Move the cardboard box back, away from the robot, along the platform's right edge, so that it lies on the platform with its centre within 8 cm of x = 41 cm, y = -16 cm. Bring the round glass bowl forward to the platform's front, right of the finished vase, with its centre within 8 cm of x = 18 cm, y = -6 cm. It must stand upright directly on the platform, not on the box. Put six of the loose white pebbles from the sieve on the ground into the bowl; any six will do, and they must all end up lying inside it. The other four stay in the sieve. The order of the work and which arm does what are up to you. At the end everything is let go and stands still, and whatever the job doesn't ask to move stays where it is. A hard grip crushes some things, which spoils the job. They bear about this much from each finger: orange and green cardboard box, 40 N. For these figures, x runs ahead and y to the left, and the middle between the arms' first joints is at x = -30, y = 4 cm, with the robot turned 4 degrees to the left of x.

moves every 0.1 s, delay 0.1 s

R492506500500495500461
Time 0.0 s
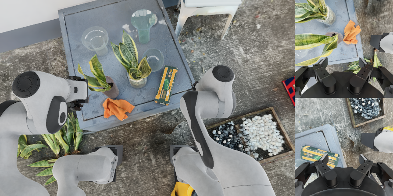C575 R558701299500600498501498400085e561615181 L422671298497598520502520402085e423624166

R483513500501489500461
R465527499501478501463
R449540498502469502479
R436552497501462503494
R429558496501458503500
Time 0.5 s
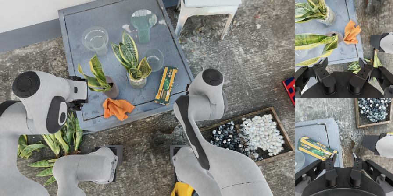C575 R550706299500600501522501402046e563615183 L422671298497598520502520402085e423624166

R427560496500456503500
R428561497500455503500
R429562498499455503500
R430564498499455503500
R444564498498460502500
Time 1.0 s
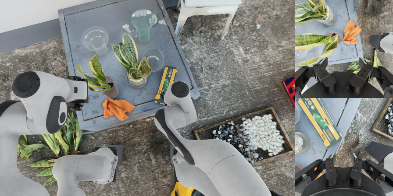C575 R521728297497600505575506435046e565610199 L422671298497598520502520402085e423624166

R456563499498464502500
R474553500498472502500
R485542501498479502500
R492528502498486501500
R495519502499490501500
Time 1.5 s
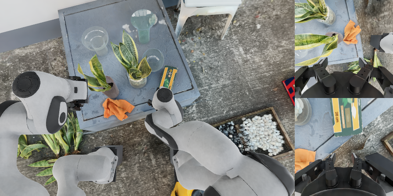C575 R510744296495600503593506464046e559607217 L422671298497598520502520402085e423624166

R495511502499494502500
R495507501499496502500
R496505501
R496505501
R496505501
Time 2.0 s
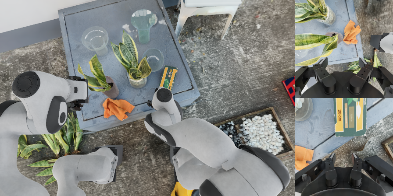C575 R510747296494600503595506470046e557607221 L422671298497598520502520402085e423624166

R496505500
R496505500
R497505501
R498503501
hold
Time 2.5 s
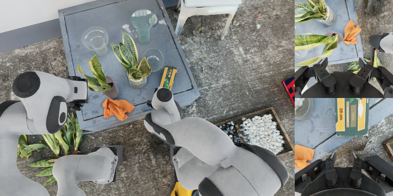C575 R509748296493600502595507471046e557607222 L422671298497598520502520402085e423624166

hold
hold
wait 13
R504510501
R507522503500499500500
R511534508500498500500
